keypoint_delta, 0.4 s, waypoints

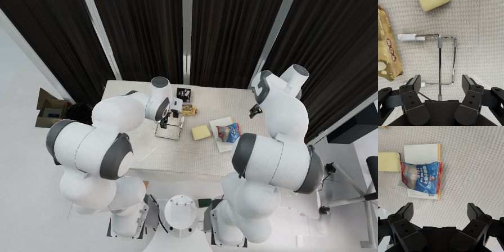R 372 960 551, -21 98 -6, 94 21 26, 85. L -101 1042 561, 1 100 -1, -16 -1 -99, 64. Camera 1190, 2 89 45, 100 -2 0

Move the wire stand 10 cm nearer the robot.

R500500500496499499504501501 L500535501503500536493499469
